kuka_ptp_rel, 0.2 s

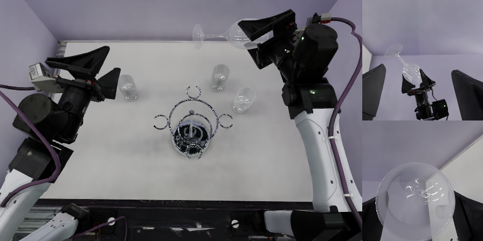R joints 2 91 92 -13 -15 65, 490 -205 379, 93 31 -21, -7 -42 -91, 78. L joints -23 66 65 2 -10 -90, 373 143 416, 97 -23 1, -1 1 100, 85. Camera 71 -37 850, 35 2 -94, 2 -100 -1

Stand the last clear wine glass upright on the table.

R: PTP_REL {A1 -2.64, A2 2.76, A3 3.72, A4 -3.64, A5 -1.40, A6 -6.15}
R: GRIP(60.0)
L: PTP_REL {A1 3.46, A2 -0.74, A3 -0.46, A4 -0.27, A5 3.39, A6 0.07}
L: GRIP(86.4)
